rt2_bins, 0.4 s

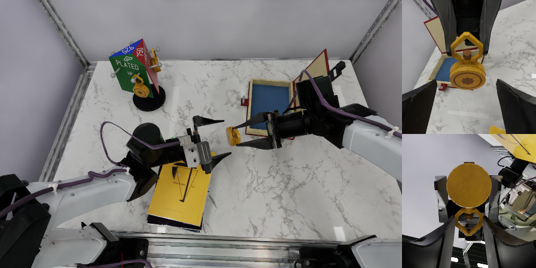R 261 -34 222, 1 90 -43, -84 -23 -50, 36. L 268 2 197, 27 -96 0, -83 -23 -50, 80. Camera -3 24 704, 48 7 -87, 5 -100 -5

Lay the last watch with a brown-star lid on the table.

0 128 128 128 128 128 128 189 129 121 128 128 128 128 21
